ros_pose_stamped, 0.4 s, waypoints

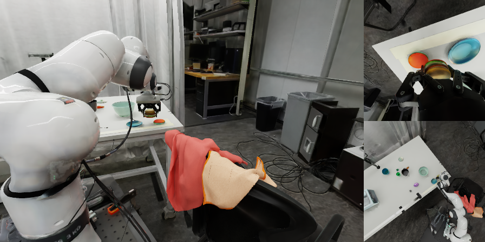R 618 -564 51, 19 -12 -97, 58 82 1, 74. Camera -387 -27 456, 73 -58 -36, -62 -78 0
pose: {position: {x: 0.6180, y: -0.5641, z: 0.0506}, orientation: {x: 0.302, y: 0.947, z: -0.028, w: 0.109}}
gripper: {position: 0.0742}

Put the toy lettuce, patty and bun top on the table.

pose: {position: {x: 0.7133, y: -0.3938, z: 0.0511}, orientation: {x: 0.312, y: 0.944, z: -0.032, w: 0.102}}
gripper: {position: 0.0346}
